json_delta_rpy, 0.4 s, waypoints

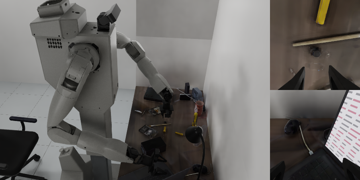R 452 -246 115, 94 -1 -35, -1 -100 0, 89. L 460 273 62, 0 1 -100, -100 -10 0, 36. Base. Camera 375 -1240 1334, -8 82 -56, 100 10 0

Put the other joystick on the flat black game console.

{"right": {"position": {"x": 0.0, "y": -0.1, "z": 0.0}}, "left": {"position": {"x": -1.7, "y": -4.3, "z": -41.2}, "rotation": {"roll": 0.0, "pitch": 0.1, "yaw": 0.0}, "grip": 0.41}}
